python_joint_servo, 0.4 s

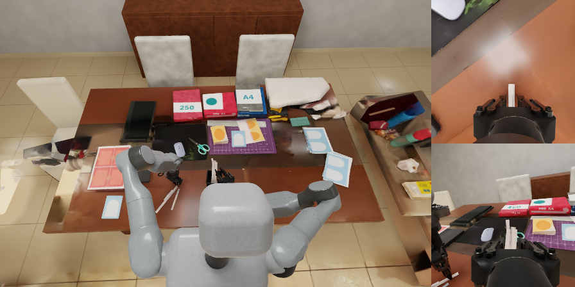R joints 5 42 -89 118 74 28 51, 498 -27 177, 85 41 -33, 38 -91 -18, 30. L joints -40 -74 133 -77 -126 31 4, 481 222 12, 0 0 -100, -57 -82 0, 21. Camera -112 8 1414, 54 -2 -84, -3 -100 0
right.servo_j([0.087, 0.735, -1.550, 2.053, 1.292, 0.483, 0.887])
right.gripper.move(0.030)
left.servo_j([-0.694, -1.299, 2.327, -1.351, -2.192, 0.533, 0.074])
left.gripper.move(0.021)

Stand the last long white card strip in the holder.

right.servo_j([0.046, 0.454, -1.610, 2.267, 1.116, 0.484, 0.870])
right.gripper.move(0.071)
left.servo_j([-0.759, -1.254, 2.344, -1.455, -2.189, 0.435, 0.039])
left.gripper.move(0.000)
